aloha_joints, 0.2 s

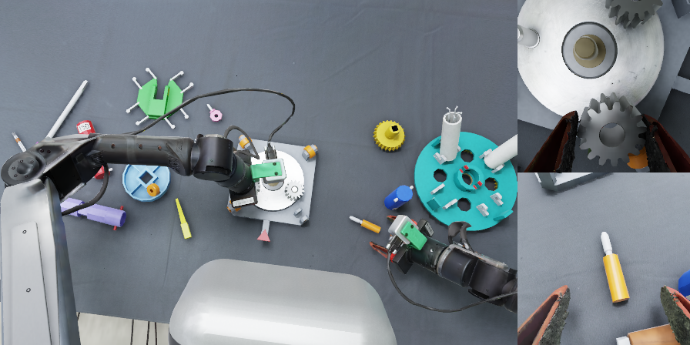R joints -5 109 -52 -64 -18 27, 322 -228 36, 40 65 -64, 85 -53 0, 61. L joints -22 153 -66 25 74 -13, 388 66 67, 7 -25 -97, -97 -26 0, 42. Camera 159 23 1027, 26 3 -96, 10 -99 0
[-0.382, 2.668, -1.156, 0.430, 1.297, -0.222, 0.50, -0.079, 1.907, -0.912, -1.120, -0.315, 0.463, 0.73]

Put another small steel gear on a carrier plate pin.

[-0.371, 2.671, -1.167, 0.434, 1.289, -0.216, 0.33, -0.079, 1.907, -0.912, -1.119, -0.315, 0.463, 0.74]
